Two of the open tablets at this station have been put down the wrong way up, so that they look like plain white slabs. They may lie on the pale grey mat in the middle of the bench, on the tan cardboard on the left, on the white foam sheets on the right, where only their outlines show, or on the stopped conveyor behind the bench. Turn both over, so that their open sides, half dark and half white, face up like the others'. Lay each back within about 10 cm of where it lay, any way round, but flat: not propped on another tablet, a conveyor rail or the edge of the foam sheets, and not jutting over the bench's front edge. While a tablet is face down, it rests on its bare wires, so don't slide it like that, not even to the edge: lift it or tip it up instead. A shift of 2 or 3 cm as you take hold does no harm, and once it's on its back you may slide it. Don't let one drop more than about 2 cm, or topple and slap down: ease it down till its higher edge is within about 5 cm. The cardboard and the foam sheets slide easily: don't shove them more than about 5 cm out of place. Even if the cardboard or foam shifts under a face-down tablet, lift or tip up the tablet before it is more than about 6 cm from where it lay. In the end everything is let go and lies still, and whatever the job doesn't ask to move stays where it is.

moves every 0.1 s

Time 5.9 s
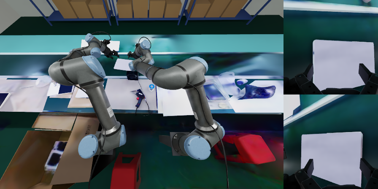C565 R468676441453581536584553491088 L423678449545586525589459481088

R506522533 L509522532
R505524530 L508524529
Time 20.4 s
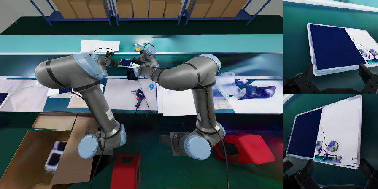C565 R477683422452583528583554485088 L437685428550572549587461469088

R498517496 L500519496
R498515496 L501516497
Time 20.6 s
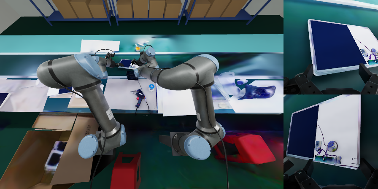C565 R477686421451583526583553484088 L437687428549572549587461469088

R498509498 L501511498499501500500
R498507498 L501508498
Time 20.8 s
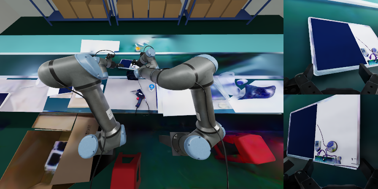C565 R477688421451583526583554484088 L437689427549572549587462469088

R499504499 L500505499
R501502498 L498503500
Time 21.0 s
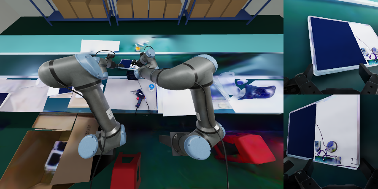C565 R477688421451583526583554484088 L437690427550572548587461468088

R504501498 L495501501
R506500498 L492500501
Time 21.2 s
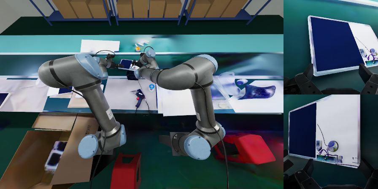C565 R478689420451583526583554484088 L437690427550572548586461468088

R509495499 L490496502
R510492499 L489493502
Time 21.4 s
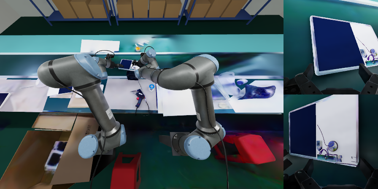C565 R479688420451583526583554484088 L435690427550572548586461468088

R507493499 L492493502
R504497500 L495496502
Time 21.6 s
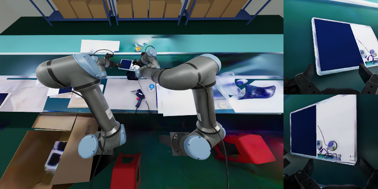C565 R480686420451583526583554484088 L434689427550572548586461468088

R502500500 L498499501
R502501500 L498499501
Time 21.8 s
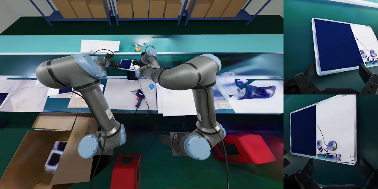C565 R480686420451583526583554484088 L434688427550572548586461468088

L498499501
L498499501
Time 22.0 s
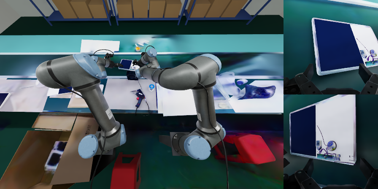C565 R480687420451583526583554484088 L434688427550572548586461468088

L498500501
hold
hold
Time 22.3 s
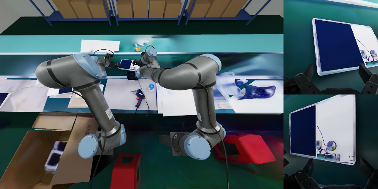C565 R480686420451583526583554484088 L434688428550572548587461468088

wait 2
R500494500 L497499497
R500488500499500500500 L493498494
R498473498498498501500 L484494484499499500500
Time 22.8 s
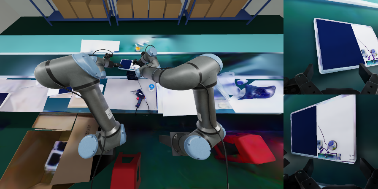C565 R480684420451583525583554484088 L432688426550572548587461469088

R496461497497497501500 L478491478
R487443490496496502500 L466487467499498500500
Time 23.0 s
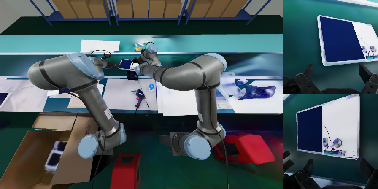C565 R480677419450584523583554485088 L427686422549573548587461470088

R481433484495496502500 L460485461
R468433472495495502500 L454483456500498500500
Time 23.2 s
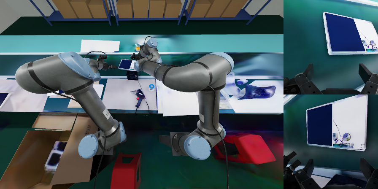C565 R476665416448584519583554485088 L420683415549573548587461471088

R461439465495495502500 L455483456500498500500
R452452457495495502500 L454484456
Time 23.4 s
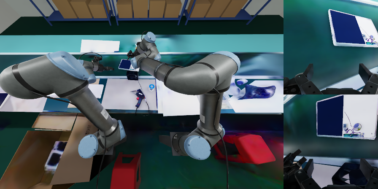C565 R469655409447584514583555486088 L411680407548573549588461472088

R449459454494495502500 L455485456499498500500
R444472450494495502500 L454485456499498500500
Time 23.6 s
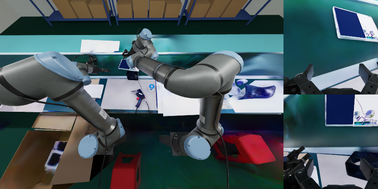C565 R460648401446584510582555486088 L403678399547573549588461473088

R443478448494495502500 L455486456499497500500
R441487446495495502500 L454486456
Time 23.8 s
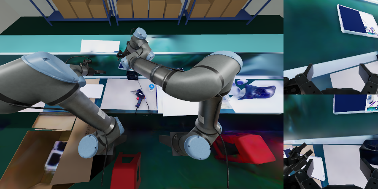C565 R450644391445583505582556487088 L395675391546573550589461475088

R441492445494495502500 L455487456500498500500
R441499445494495502500 L454488456
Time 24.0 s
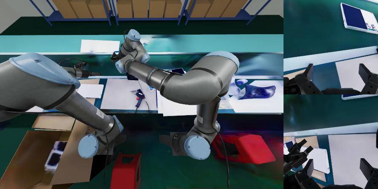C565 R439643381444583500582556487088 L387673383546573550589461476088

R441502446494495502500 L454489455500498500500
R441508446495495502500 L454489455499498500500
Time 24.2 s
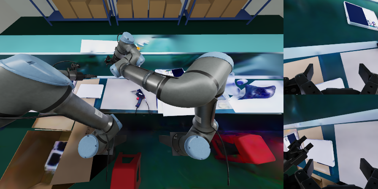C565 R429643372443582496582557488088 L378671375545574551589461477088

R441514446494495501500 L454490455499497500500
R442519447494495501500 L454492455
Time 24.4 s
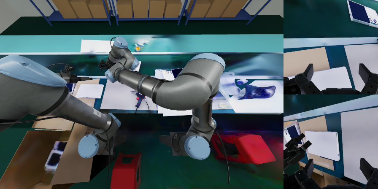C565 R419646362442581491581557488088 L370669367544574551590461479088

R443522447494495501500 L453493455500498500500
R444527449495495502500 L454495455
